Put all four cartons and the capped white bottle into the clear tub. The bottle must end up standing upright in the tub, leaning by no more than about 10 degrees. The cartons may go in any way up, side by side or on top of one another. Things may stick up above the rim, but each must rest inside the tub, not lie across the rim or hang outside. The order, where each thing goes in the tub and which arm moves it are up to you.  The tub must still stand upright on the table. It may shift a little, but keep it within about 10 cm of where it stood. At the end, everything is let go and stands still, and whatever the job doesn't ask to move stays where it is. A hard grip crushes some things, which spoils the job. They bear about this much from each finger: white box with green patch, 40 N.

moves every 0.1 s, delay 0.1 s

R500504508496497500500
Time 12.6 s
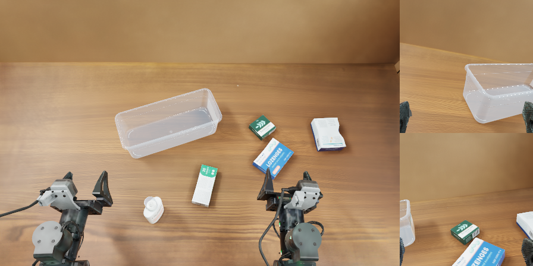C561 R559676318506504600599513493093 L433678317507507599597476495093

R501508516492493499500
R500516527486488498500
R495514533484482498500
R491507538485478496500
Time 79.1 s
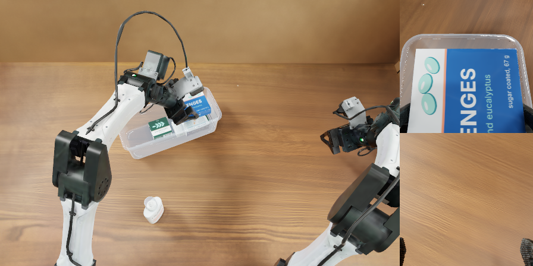C561 R604693353478584549594504535091 L496692375563574523538497407080

L500496501
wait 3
L504502505
L509505510499500501500
L508513507
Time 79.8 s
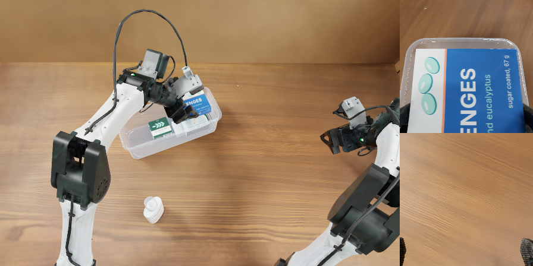C561 R604693353478584549594504535091 L496690375564573524538497408080

L507526503
L503537499497501502500
L501540497494501503500
L502531499495501502500
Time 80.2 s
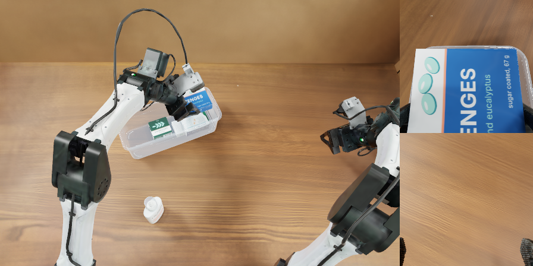C561 R604693353478584549594504535091 L497690377565571527538500408080

L503529499496501502500
L502529498495501502500
L502529497494501503500
L502529497494501503514
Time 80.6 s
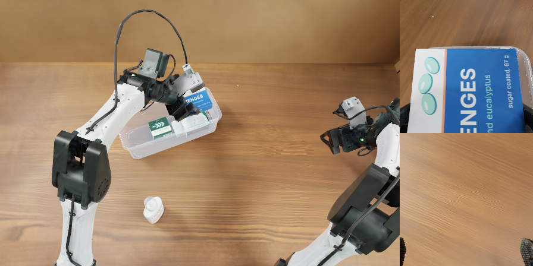C561 R604693353478584549594504535091 L497690378565571527538501408080

L502529497494501503510
L502524498496501502505
L502514498
L501505499
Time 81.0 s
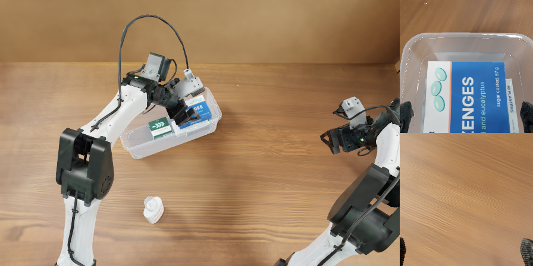C561 R604693353478584549594504535091 L497696377564573524538497408090

L500503499
L501486502503500500500
L501469504505500499500
L499460498504498500500
L498451495505497501500
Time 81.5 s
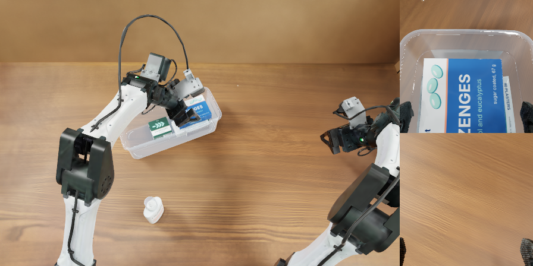C561 R604693353478584549594504535091 L497696376563574523538496408090

L493453482503494503495
L491449474504491504495
L488453466503490504494
L486464462501489505490
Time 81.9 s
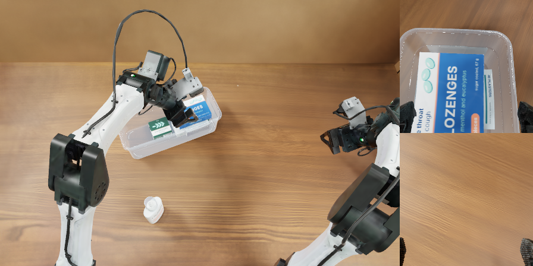C561 R604693353478584549594504535091 L495688370560577524541496409084

L483475461498488506490
L482480460497488507495
L486481472499490505500
L486477473501490505495
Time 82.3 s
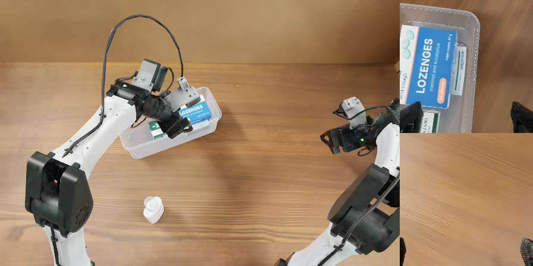C561 R604693353478584549594504535091 L491683357553581524549495413074

L484476469501489505495
L482475461500489506500
L486475472502490504500
L485477472502490504500
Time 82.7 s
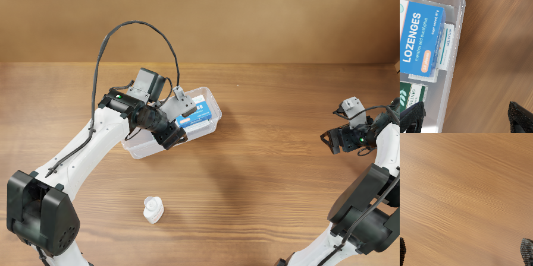C561 R604693353478584549594504535091 L487678345546585526556496417069

L483482468500489504500
L481482460499488505500
L486481471502490504500
L485481472502489504500
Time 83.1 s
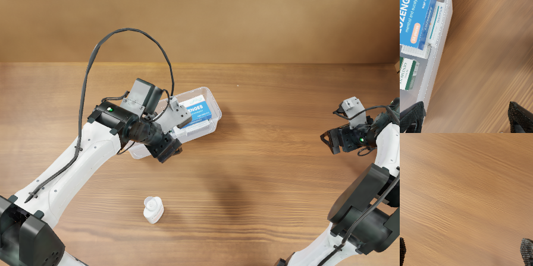C561 R604693353478584549594504535091 L483676336540588526561496421069

L482485468500489504500
L480486460499488505500
L484485472501490503500
L485487472501489503500
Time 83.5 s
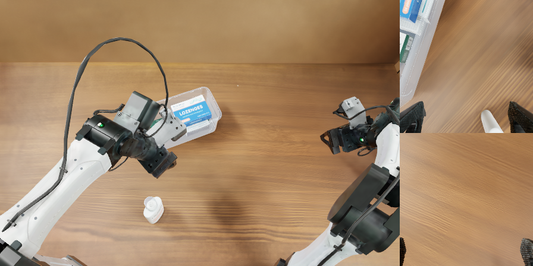C561 R604693353478584549594504535091 L480672324534590526566496425069

L482491468500488504500
L480492460499488505500
L484490472502489503500
L484494473502488503500
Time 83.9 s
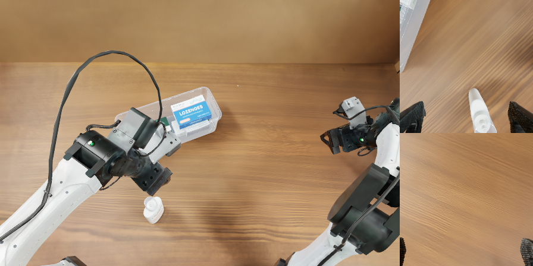C561 R604693353478584549594504535091 L476671313529593524571496430069

L482500469500488504500
L481501465499488505500
L483498473501488503500
L486504483501489502500
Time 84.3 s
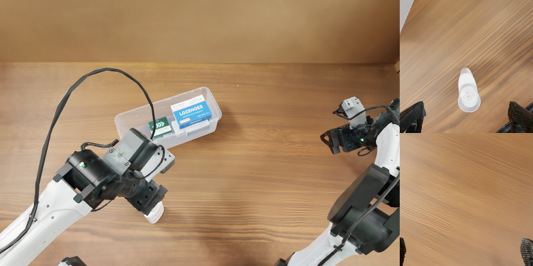C561 R604693353478584549594504535091 L472671302523594523576497435069

L488510489501490503500
L490512492501491503500
L492509494502492502500
L493505496503493501500
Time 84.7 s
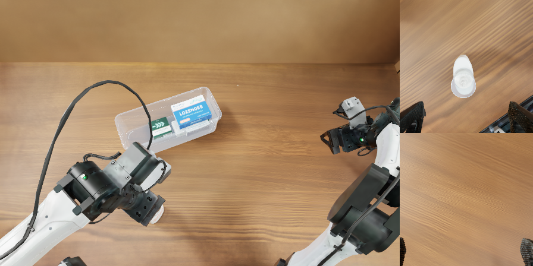C561 R604693353478584549594504535091 L470676297518596521580498441069

L493504497503494501500
L494504498503494501500
L494504498503495501500
L494503498504495501500
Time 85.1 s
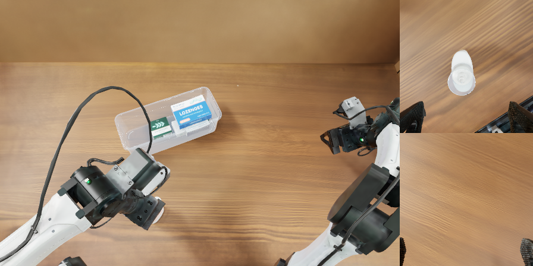C561 R604693353478584549594504535091 L470678296516597520582498443069

L494501499504495500500
L494498500504496500500
L495497502504497500500
L495496502505497500500
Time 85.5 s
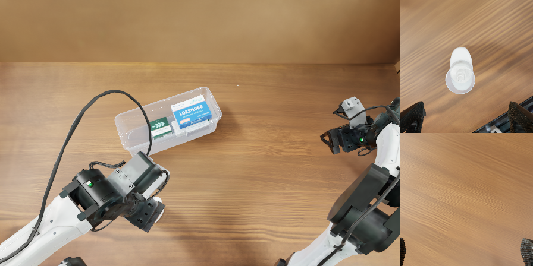C561 R604693353478584549594504535091 L470679295516597520583498444069

L495496502505497500500
L495496502505497500500
L496497502503498500500
L497499501
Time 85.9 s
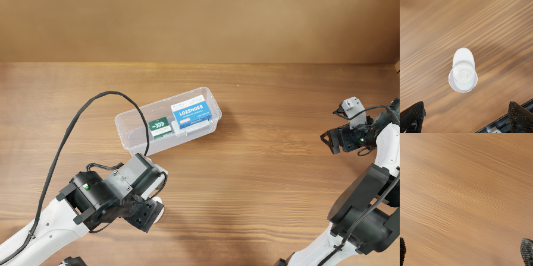C561 R604693353478584549594504535091 L469679295516596523584499446069

hold
hold
hold
hold
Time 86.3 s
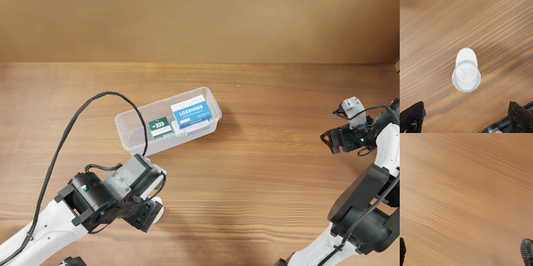C561 R604693353478584549594504535091 L468679295515596524584500446069

hold
L500511502
L500523504
L500534505
L500539506
L500535506
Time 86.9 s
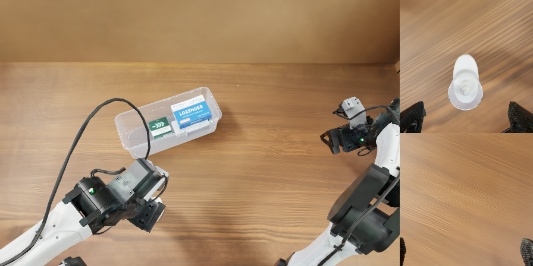C561 R604693353478584549594504535091 L470686297517595526585499447069

L500536505497501503500
L502536505498501502500
L503529504498501502500
L502521502497501503500
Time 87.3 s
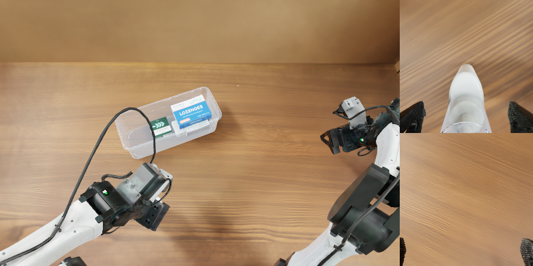C561 R604693353478584549594504535091 L471697299517595527585499447069

L501511502498501502500
L500507501
L499505500498501502495
L499505500498501502495
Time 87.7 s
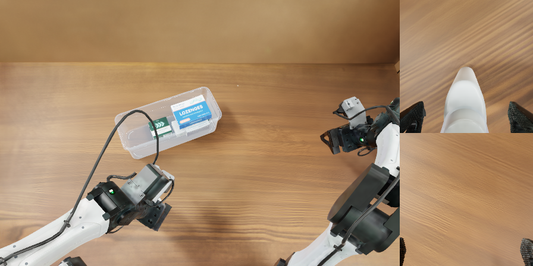C561 R604693353478584549594504535091 L472700300517595526585500447067

L499504500498501501490
L499503500499501501490
L500502500499500501490
L500502500499500501490
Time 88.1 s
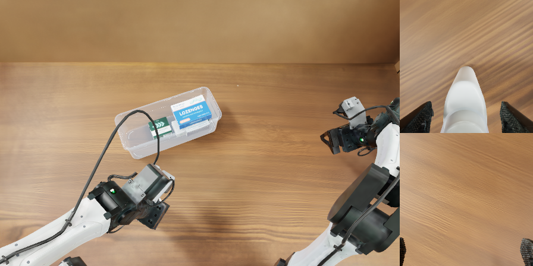C561 R604693353478584549594504535091 L472701300516595525585500447055

L500501500499500500490
L500499500500500500490
L500499500500500500490
L500499500500500500490
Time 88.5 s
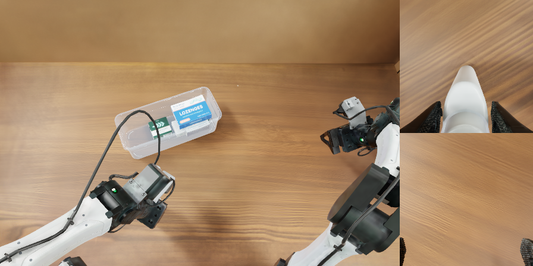C561 R604693353478584549594504535091 L471702300515596524585500447039

L500499500500500500490
L500499500500500500490
L500499500500500500490
L500499500500500499495
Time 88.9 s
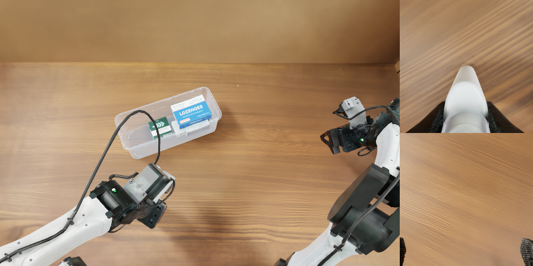C561 R604693353478584549594504535091 L471702300515596524585500447031

L500499500500500499495
L503487503502500498495
L506475506504500496505
L506463508504496496500
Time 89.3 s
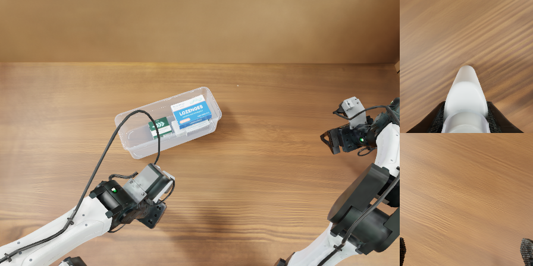C561 R604693353478584549594504535091 L470701299513597522585501447031

L507454511505493495500
L503447520505486495500
L499444527504480497500
L495445541504476498500
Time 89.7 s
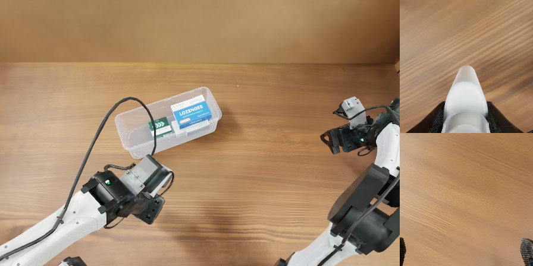C561 R604693353478584549594504535091 L470689301512597523588500452031

L493452549503474499500
L490457556503474499500
L489458559504474499500
L490464556505477499500
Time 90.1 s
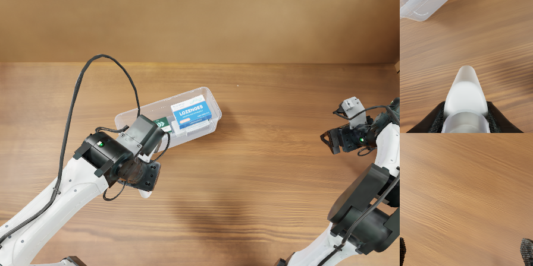C561 R604693353478584549594504535091 L468675315505597524597501476031

L490471550505480499500
L490476545504481500500
L493482532504486500500
L494485533504487500500
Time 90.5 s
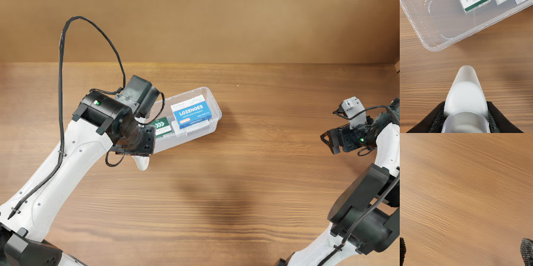C561 R604693353478584549594504535091 L466667331500597526600501496031

L491486536504486500500
L489486546504483500500
L491490534503487500500
L492495534504486500500
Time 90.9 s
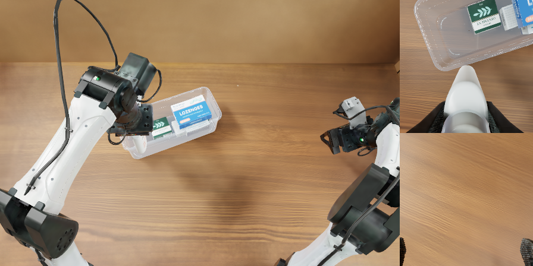C561 R604693353478584549594504535091 L464664342496597526600501509031

L492498535504486500500
L490500540504484500500
L490502532503486501500
L493506524503488501500
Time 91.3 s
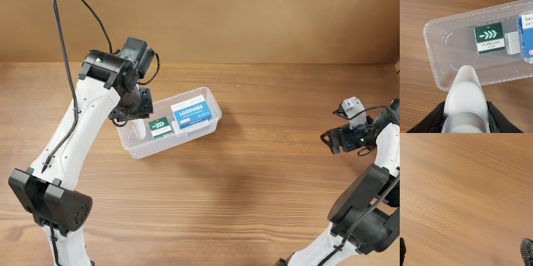C561 R604693353478584549594504535091 L462665353493597525598501521031

L495507517504490501500
L496508514504491500500
L496509512503491501500
L495513508500492502500
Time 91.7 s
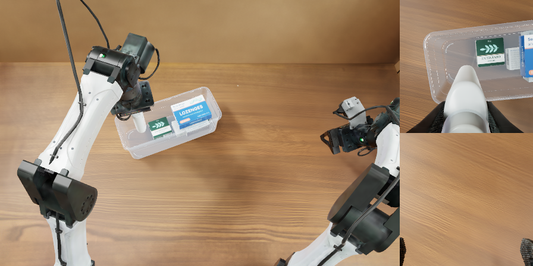C561 R604693353478584549594504535091 L461667358492596527596500529031

L495514507500493502500
L495514508500493502500
L495513507500493502500
L495513507501493502500
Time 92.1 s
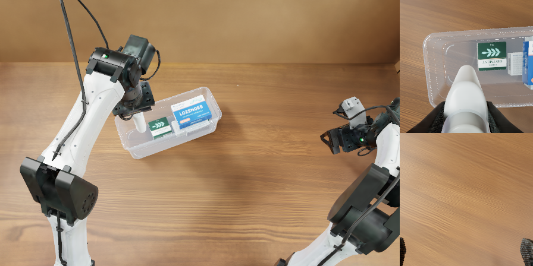C561 R604693353478584549594504535091 L461670359490596526594500534031

L496511506501494502500
L496508504500496502500
L496505504501497502500
L496505504501497502500
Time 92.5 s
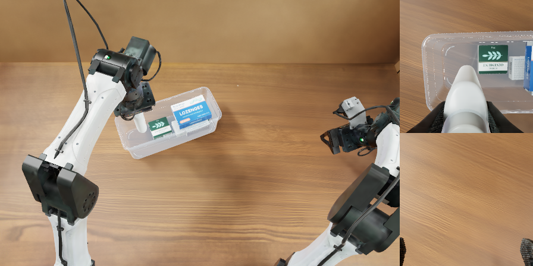C561 R604693353478584549594504535091 L461672360490596526593500536031

L496505503500497502500
L496504503500497502500
L497504503
L498502502
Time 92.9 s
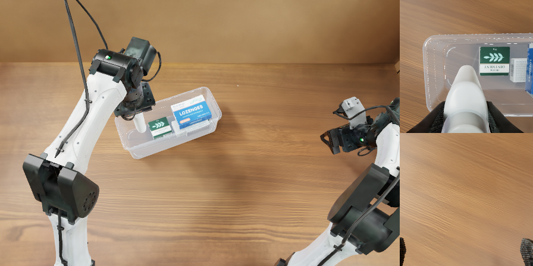C561 R604693353478584549594504535091 L460673361488596526593501538031

hold
hold
hold
hold
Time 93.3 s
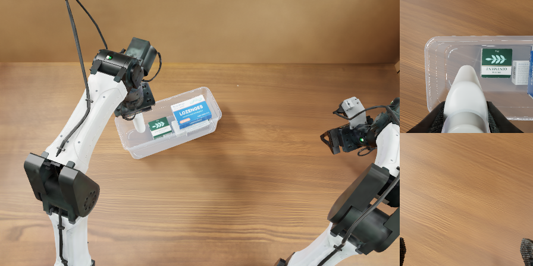C561 R604693353478584549594504535091 L460673361487596526592502539031

L496509499
L492518498
L492528494
L494526493
L498512494503502498500
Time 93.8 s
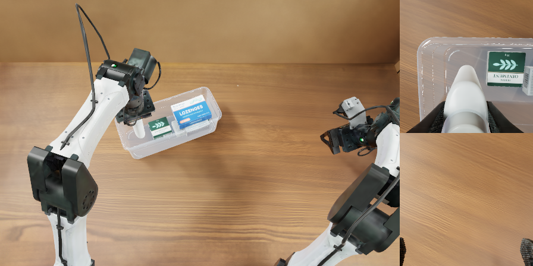C561 R604693353478584549594504535091 L458686362486596523591504541031

L499508493503502498500
L500506495504502498500
L501507495503503498500
L501503496502503499500
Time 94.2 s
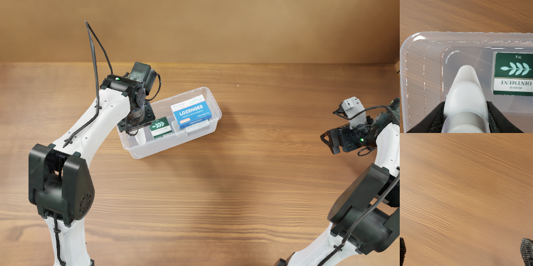C561 R604693353478584549594504535091 L457697361486596524591503541031

L502499497503503499500
L503497499503502498500
L503497498502502499500
L503496499503502499500
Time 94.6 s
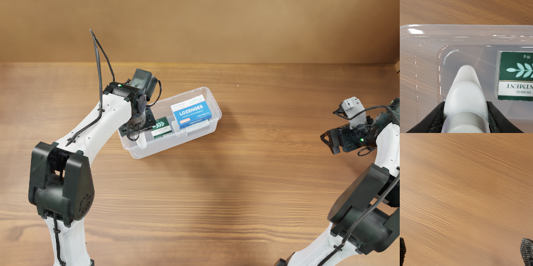C561 R604693353478584549594504535091 L457700361486596524591503541031

L503497499503502498500
L503497498
L504499498
L505501499
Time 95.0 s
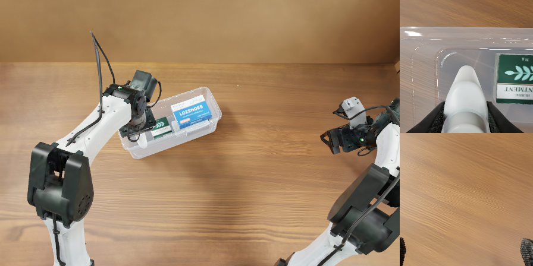C561 R604693353478584549594504535091 L457701362487596526591502541031

L505501498
L505501497
L504501496
L504501496
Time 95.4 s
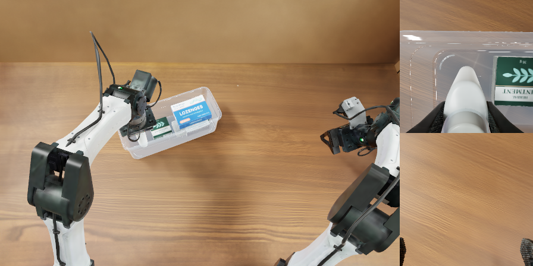C561 R604693353478584549594504535091 L457701362487595527591501541031

L504501497
L504501497
L504501496
L504501497
L504501497
L503501497
L502501497
L502501497
L502501498
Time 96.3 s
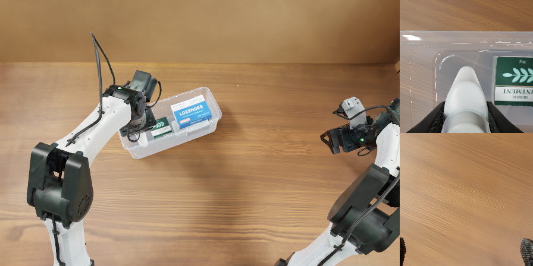C561 R604693353478584549594504535091 L457701362487595528592501540031

L502501498
L501501498
L501501498
L501501498
L501501498
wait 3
L501500500499500500527
L501500500499500500527
L501499503501500501515
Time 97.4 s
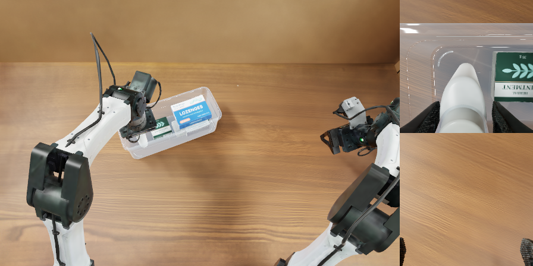C561 R604693353478584549594504535091 L458701361489596525592500539050

L499498506
L498498505
L497498506
L498483508505499501500
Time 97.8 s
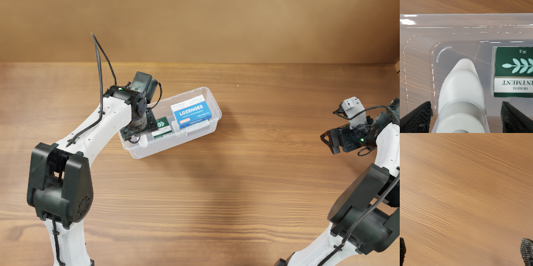C561 R604693353478584549594504535091 L458702360489596525592500539057

L499467511507499500500
L500456510507499500500
L500448509507499499500
L499440506506499499500
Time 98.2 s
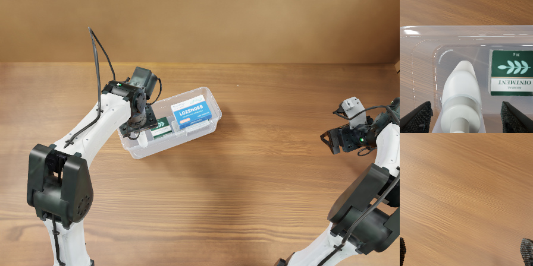C561 R604693353478584549594504535091 L458696361488596526592501539057

L499431504506500499500
L497431497511499501515
L495439489514499503515
L493458481511499504527
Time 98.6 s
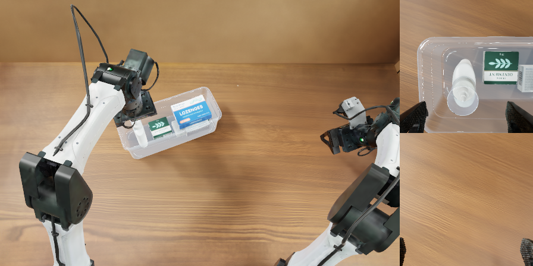C561 R604693353478584549594504535091 L458680361488595529592500539069

L491472479508499504521
L490487481505498504510
L491494485504498503500
L493494487504498502500
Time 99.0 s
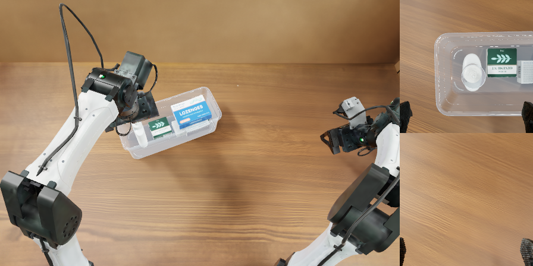C561 R604693353478584549594504535091 L457673355485592535593500537092

L493490488504498502500
L494488489505498501500
L494489489505497501500
L494490490505497501500
